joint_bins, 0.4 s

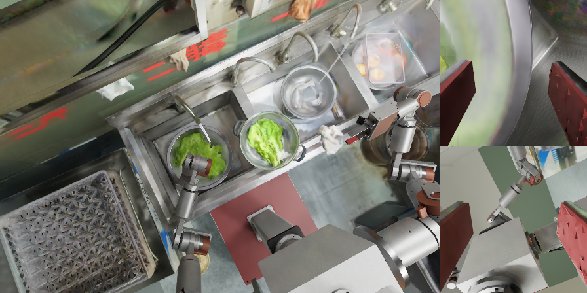R joints 109 -57 -65 -88 121 116 55, 306 -381 279, -4 100 -9, -42 -9 -90, 52. L joints -115 -96 133 -72 -9 114 99, 451 286 -100, -22 26 -94, -60 72 34, 45. Camera 401 123 1179, 11 -6 -99, -45 -89 0

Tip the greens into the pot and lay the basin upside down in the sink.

128 128 128 128 128 128 128 158 129 132 134 132 123 120 124 139
